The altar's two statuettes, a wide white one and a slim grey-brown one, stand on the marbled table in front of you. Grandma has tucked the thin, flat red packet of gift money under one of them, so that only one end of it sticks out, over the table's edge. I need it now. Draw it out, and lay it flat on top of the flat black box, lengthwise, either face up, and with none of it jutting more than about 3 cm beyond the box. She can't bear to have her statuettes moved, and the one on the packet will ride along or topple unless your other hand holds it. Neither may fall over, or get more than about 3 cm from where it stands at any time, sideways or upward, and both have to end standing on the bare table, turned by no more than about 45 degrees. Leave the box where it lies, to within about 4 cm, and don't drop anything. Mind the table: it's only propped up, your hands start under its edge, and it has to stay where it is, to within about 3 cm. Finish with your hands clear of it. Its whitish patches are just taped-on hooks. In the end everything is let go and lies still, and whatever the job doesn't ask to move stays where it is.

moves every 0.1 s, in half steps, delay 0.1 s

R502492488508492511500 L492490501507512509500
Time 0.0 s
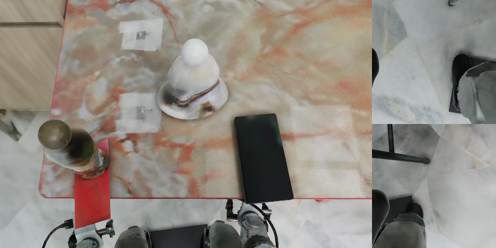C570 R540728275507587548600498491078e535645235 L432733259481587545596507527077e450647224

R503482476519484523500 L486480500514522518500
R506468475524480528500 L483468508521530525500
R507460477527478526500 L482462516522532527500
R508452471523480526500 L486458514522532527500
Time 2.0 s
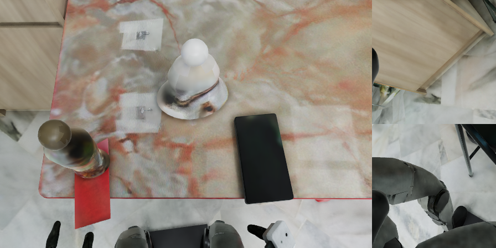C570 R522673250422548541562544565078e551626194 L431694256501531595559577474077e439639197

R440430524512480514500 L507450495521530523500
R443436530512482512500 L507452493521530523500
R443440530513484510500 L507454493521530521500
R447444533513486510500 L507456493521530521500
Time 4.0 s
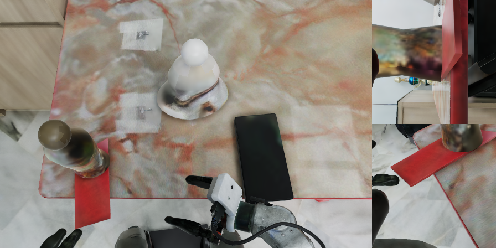C570 R494646267408526527535530589078e554637214 L438671254563501578501600499077e425631205

R500496500 L494498501
L496498501
hold
hold
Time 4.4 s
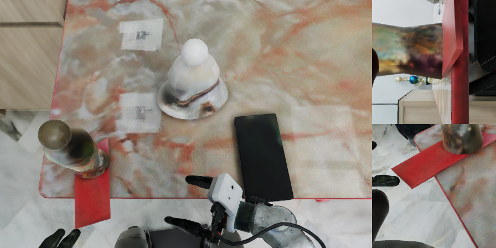C570 R494646267407526528535530589078e554637216 L438671254562501578500600499077e425631205

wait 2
R469474520510496501500
R438446537522490503500
R415432544528484502500
R413436540526486500500
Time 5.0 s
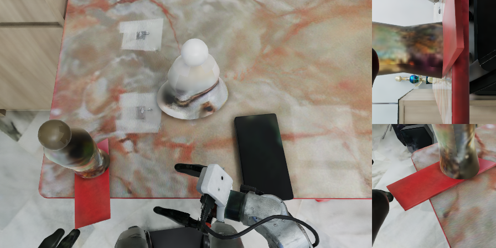C570 R486637274406520526530518594078e550640227 L438671254562501578500600499077e425631205

R411440540525488498500
R411444540525490494500
R411448544526494490500
R411448544526496486500
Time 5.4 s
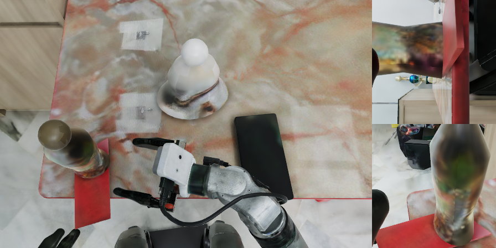C570 R469623280403515521521499598078e539639248 L438671254562501578500600499077e425631205

R409448541527500484500
R409446541527504480500
R443472530516506484500
R476496523505506491500
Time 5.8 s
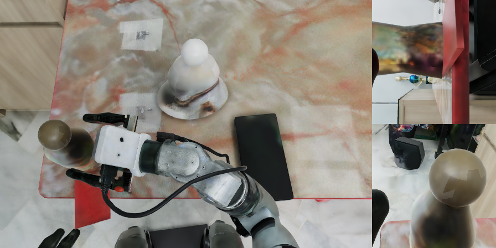C570 R453612284404520521517481597078e527632262 L438671254562501578500600499077e425631205

R498506516501506496500
R498498512
R499496510
R501496510
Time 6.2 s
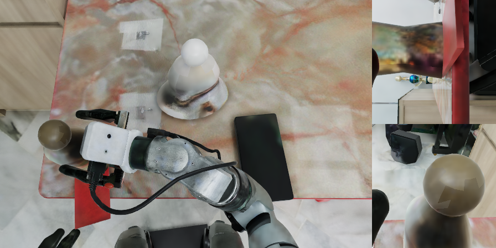C570 R453614286405522522518482597078e525630263 L438671254562501578500600499077e425631205

R499496508
R499496504
hold
hold
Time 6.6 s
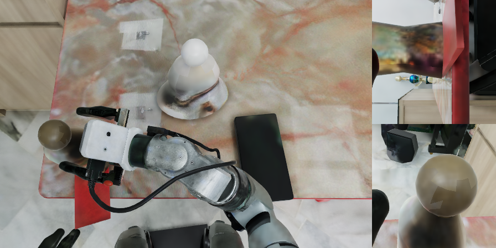C570 R453614286405522523519481596078e525630264 L438671254562501578500600499077e425631205

hold
R479508505 L509506509498512502460
R462516511 L516510516495522503460
R462518509 L517512509495522503466
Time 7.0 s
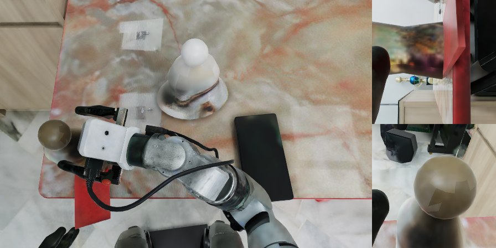C570 R450615287405522524520481596078e524630263 L439671257566501575499600500045e425631207

R469516508 L516514502493520503485
R471514506 L516512504493520503495
R469512504 L513510508495520503500
R475510504 L512510504496518501500
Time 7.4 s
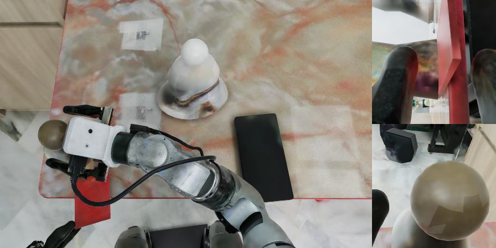C570 R445618289405522524520481596078e521630263 L441672258574505567496600497031e424632212

R481506503 L508508501496514499500
R490502501502498500460 L504504501498506498469
R494498497502498502460 L500502498500504498469
R496498497500498502460 L500502500502502498483
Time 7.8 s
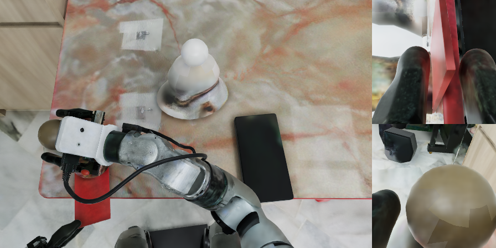C570 R443619290406522524520480596051e520629263 L443673258577506563496600495005e423631215

R499498496500498500460 L498502502502502498495
R499500496500498500460 L498502500502502500495
R499500496500498500460 L498502500500502498495
R499494496
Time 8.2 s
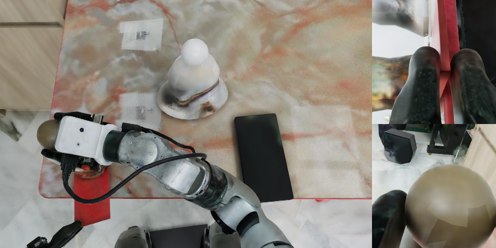C570 R443618290405522524520480596051e520629263 L442673258577506563496600495005e423631215

R499490496
R498488498
R500486498
R500482498
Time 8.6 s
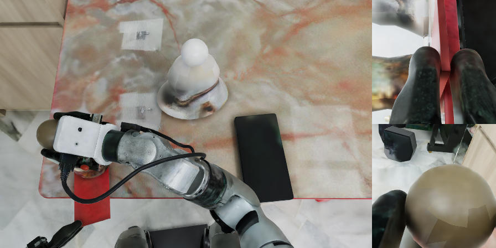C570 R443618290406523524520480596051e519629263 L443673258577506563496600495005e423631215

R500480498
R498478498
R499478496501498506490
R497480495501498506490
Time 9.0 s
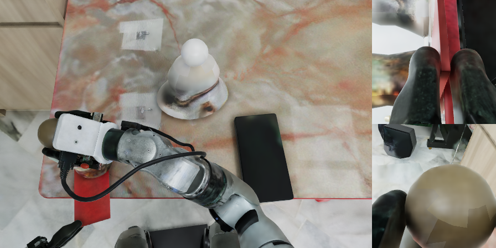C570 R443618290406525525520481596051e519628264 L443673258577506563496600495005e423631215

R497478495503498507490
R497480495503498507490
R497480495503498507490
R497482495503498507490
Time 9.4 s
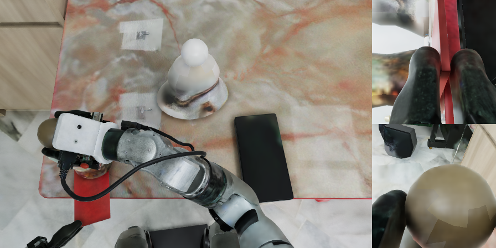C570 R443617290406525524520481596051e519628264 L443673258577506563496600495005e423631215

R496486497
R498492500
hold
hold
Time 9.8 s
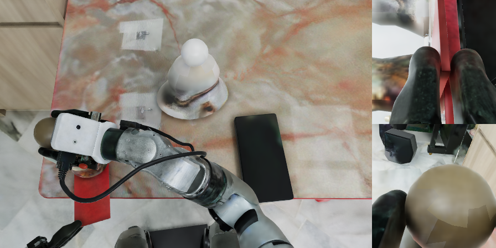C570 R443616290405522524520480596051e519628264 L443673258577506563496600495005e422631215

hold
hold
L530494500502504498496
L560490503503508496496
L564486505505510495496
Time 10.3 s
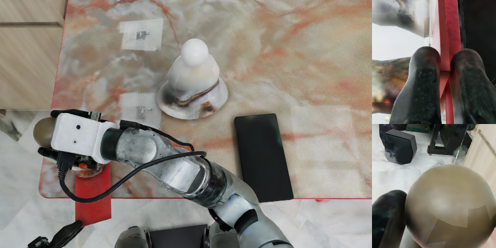C570 R443615290405522524520480596051e519628264 L446672258578505562497600495005e422631214

L569490514505514493496
L574492519507516493496
L584494520507518491496
L565494513505514493496
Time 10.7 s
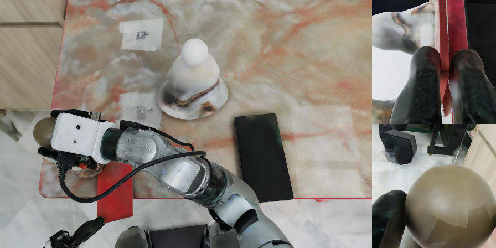C570 R443616290405522524520480596051e519628264 L458672261583502556499600497004e423631212

R502514500 L563482513505508495496
R502526498 L569468514505504497496
R502538498 L580458518505502497496
R500530498 L560460519507502495496
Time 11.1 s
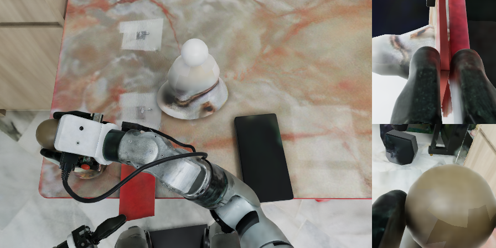C570 R443619289405522523519482597051e520629263 L470670261585504552498600495005e425633211

R504514501502500498528 L561458523509502493496
R506506499502500498528 L570462522507502495496
R510508497501502496523 L581456524507500495496
R510512497499502496505 L560462519507500495496
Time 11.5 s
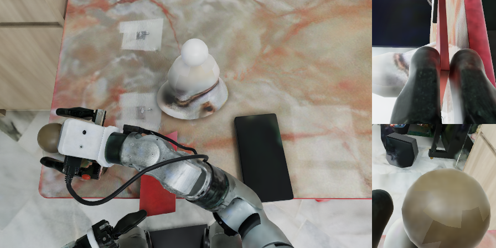C570 R443618289404519523519480596077e522631262 L481667264586504550498600496005e427634210

R531500496502506500500 L562464521507500493496
R551486493507508507500 L570468522507502495496
R562472489512510512500 L584464522507502495496
R544480488509506507500 L562470517505502495496
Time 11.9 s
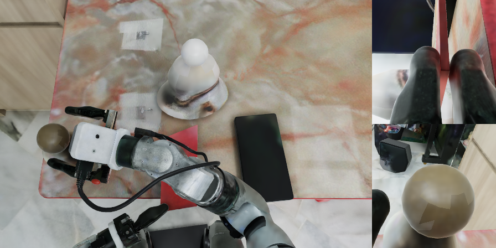C570 R450615288404512527524476594077e525633261 L493664267587504549497600497005e431638210

R548482503507508505500 L563472513505502495496
R560486519505512505500 L573476513505502495496
R573484525505514507500 L587472515505502493496
R554490516503510505500 L565478511507502495496
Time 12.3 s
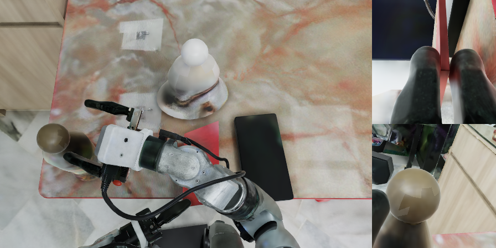C570 R460609290406504534532472590077e531634259 L504662268588504548498600496005e437642212

R552486516503510505500 L563484511507502497496
R560484521503512505500 L573488513507502497496
R569484526503512507500 L583486516505504495496
R554490520501510504500 L565488511505504497496
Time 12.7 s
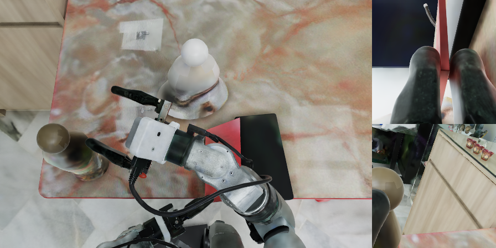C570 R470603294409496541540469586077e536635258 L516663270588504547497600496005e444646215

R544494516502508502500 L549490507505502497496
R540496514502506502500 L542488506507502495496
R538500514500506502500 L539486508507502495496
R531504511498506500500 L533482507507502495496
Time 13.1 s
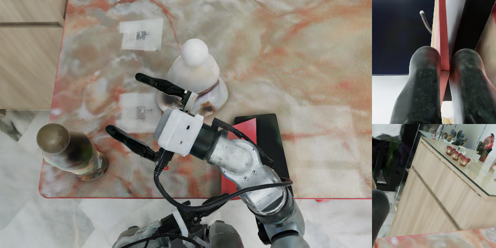C570 R478599296411490544545467583077e540635256 L522665271589506546495600496005e449647218

R525506510496504499500 L530480504507500493496
R521510509496504497500 L528480504505500493496
R517512509494504497500 L524480503505502493496
R513516508494502497500 L522478503507502495496
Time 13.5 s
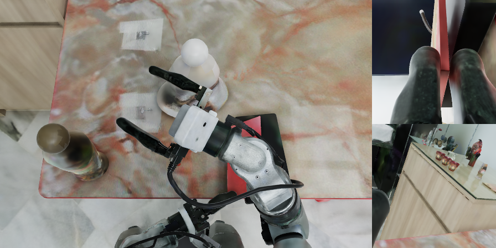C570 R481597298412487547548466581077e542635255 L525665272588506547496600496004e452648219

R511516506494502497500 L520480503507502495496
R511518508494502497500e519498495 L520480501505502495496
R511518508493502495500e519496495 L520480501505502493496
R509518507492502497500 L520480501505502495496
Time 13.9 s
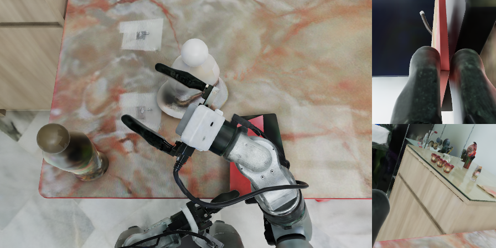C570 R483596298413486547549465580077e543635255 L526666273588505547496600496004e453648220

R507518507492502497500 L518480501505502495496
R505520507493502495500 L516480500505502495496
R501522506491502495500 L514480500505502495496
R501524506491502495500 L514478500505502495496
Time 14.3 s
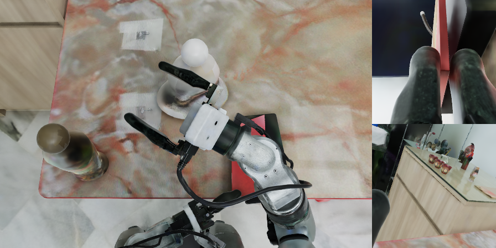C570 R484596298413485547549465580077e544635255 L527666273588505546496600496004e454648220

R501524506491500495500 L512478500505502495496
R499522504493500495500 L512478500505502495496
R499518504493500495500 L510480499505502495496
R500512502 L506484501505500495496
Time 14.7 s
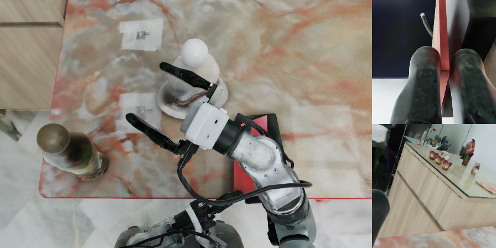C570 R484598299413488548549467580077e544635255 L528665273589505546496600497005e454648221

R500508502 L504488503
L502490502
L500494502
L500498500
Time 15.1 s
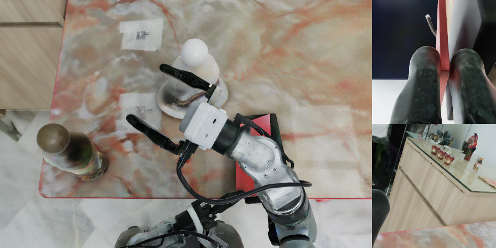C570 R484598299413489548549467581077e544635255 L529663273589502545498600498005e454648221

hold
hold
hold
hold
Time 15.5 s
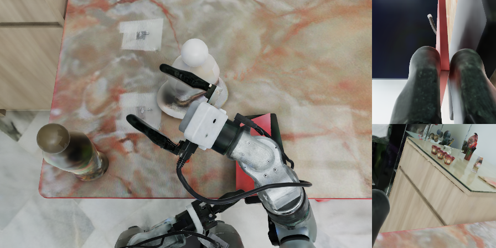C570 R484599299413489548549468581077e545635254 L529663273589502546498600498005e454648221

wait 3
R525488510505504505500
R548476517509508509500
R562468521510512512500
R542476514507508507500
R535480511505506507500
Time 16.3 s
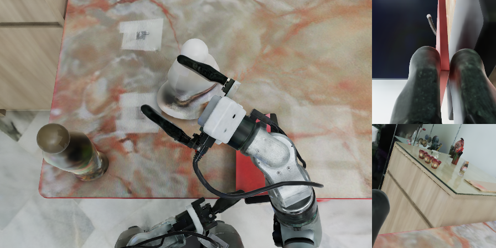C570 R492595302416484552554466577077e547635253 L529663273589502546498600498005e454648221

R533484511505506507500
R533484511505506507500
R529486510503506505500
R523488507504504503500
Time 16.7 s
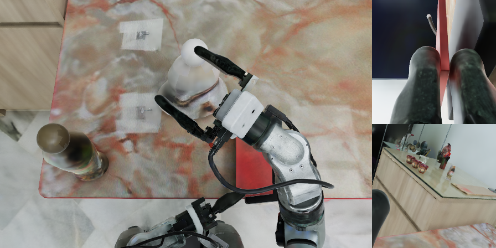C570 R497592304419480554558466574077e548635253 L529663273589502546498600498005e454648221

R520492505
R516492504504502503500
R514494504
R512494504502502502500
